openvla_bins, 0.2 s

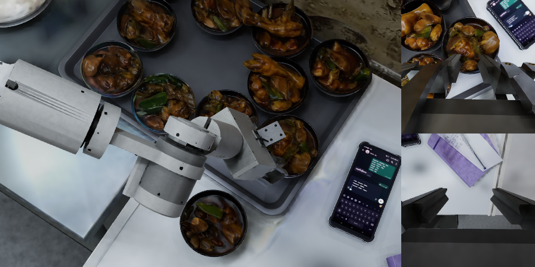R 353 324 803, 1 32 95, 84 51 -18, 74. L 115 31 1033, 37 9 93, 45 85 -26, 32. Camera 1043, 0 -34 -94

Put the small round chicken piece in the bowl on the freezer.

128 128 128 128 128 128 255 128 127 128 128 128 129 82
